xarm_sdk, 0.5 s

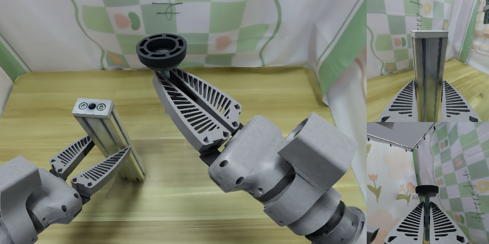R 439 67 393, 66 72 22, 75 -64 -17, 11. L 441 193 194, 78 -50 -36, -52 -85 6, 65. Camera 232 47 637, 51 0 -86, -2 -100 -1
right.set_servo_cartesian([439.2, 66.6, 393.5, -37.9, -73.8, -93.8])
right.set_gripper_position(77)
left.set_servo_cartesian([441.3, 192.9, 194.5, 171.2, -68.4, -23.3])
left.set_gripper_position(464)

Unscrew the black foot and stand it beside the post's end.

right.set_servo_cartesian([424.3, 21.2, 351.7, -70.6, -72.4, -74.6])
right.set_gripper_position(0)
left.set_servo_cartesian([400.0, 222.1, 206.1, 138.9, -60.5, 13.0])
left.set_gripper_position(175)
